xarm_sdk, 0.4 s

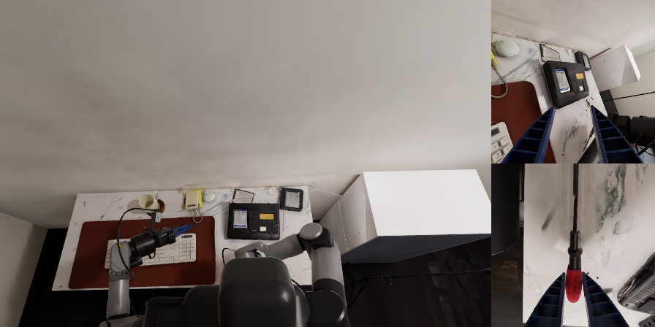R 189 -75 55, 6 -20 -98, 96 27 0, 21. L 342 245 214, 44 -81 -38, -31 -53 79, 46. Camera 53 -17 1366, 46 0 -89, -3 -100 -2
right.set_servo_cartesian([188.8, -75.0, 55.1, 179.9, 12.2, 105.5])
right.set_gripper_position(175)
left.set_servo_cartesian([342.4, 245.1, 214.4, 115.8, -29.1, 15.1])
left.set_gripper_position(382)

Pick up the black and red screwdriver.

right.set_servo_cartesian([193.8, -14.3, 56.2, 176.2, -3.6, 93.0])
right.set_gripper_position(0)
left.set_servo_cartesian([342.5, 244.9, 214.3, 115.8, -29.1, 15.2])
left.set_gripper_position(374)
